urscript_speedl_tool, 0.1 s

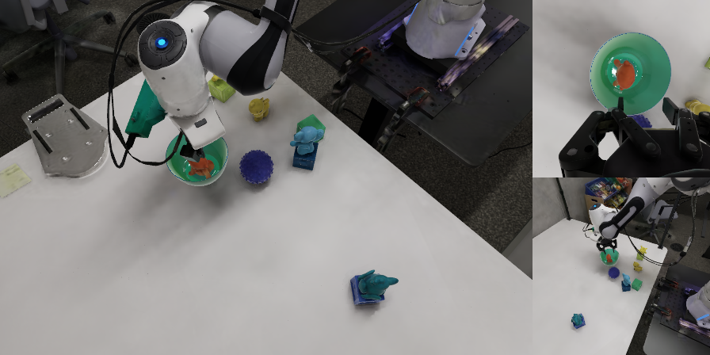R -146 684 427, -1 99 16, 25 -15 96, 60. Camera 826, -1 90 44, 100 1 0

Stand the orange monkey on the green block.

speedl(in_tool([0.037, -0.014, 0.021, 0.03, -0.03, 0.05]), a=5)
rq_move(80)
